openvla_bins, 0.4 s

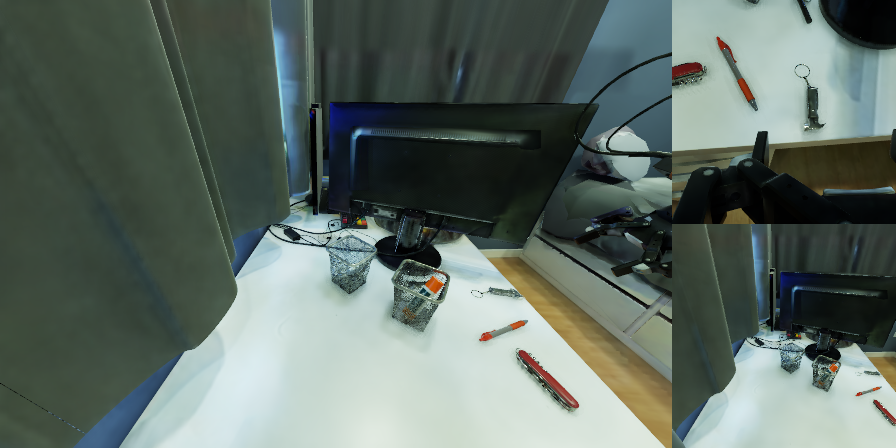R 523 65 431, -69 53 50, 15 -57 81, 88. Camera 402, 3 -88 -47

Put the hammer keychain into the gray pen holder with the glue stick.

113 155 148 120 133 139 255
